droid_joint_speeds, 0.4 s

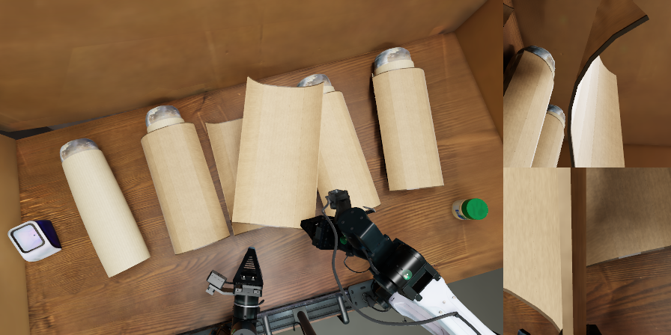R joints 29 70 69 -52 -17 58, 262 -51 259, 39 53 -75, -28 -70 -65, 4. L joints -50 30 13 14 -29 -91, 231 97 247, 93 -37 -4, 5 0 100, 81. Camera 313 70 1034, 15 -4 -99, -28 -96 0

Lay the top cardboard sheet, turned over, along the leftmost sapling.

[0.00, 0.00, 0.00, 0.00, 0.00, -0.02, 1.00, -0.19, 0.93, 0.09, 1.00, -0.05, 0.09, 0.16]
